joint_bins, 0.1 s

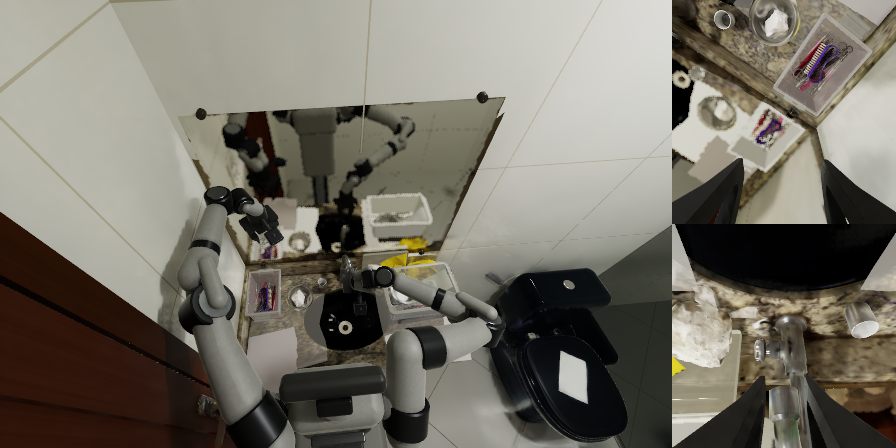R joints -42 61 -54 -131 -64 -30 -65, 408 -95 167, 40 6 -92, -5 100 5, 24. L joints -113 27 -109 -45 35 -54 -81, 476 194 416, 0 0 -100, -58 82 0, 48. Camera -93 -5 1182, 62 -4 -79, -8 -100 -2

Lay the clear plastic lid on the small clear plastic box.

125 136 126 129 124 128 138 67 128 128 128 128 128 128 128 137
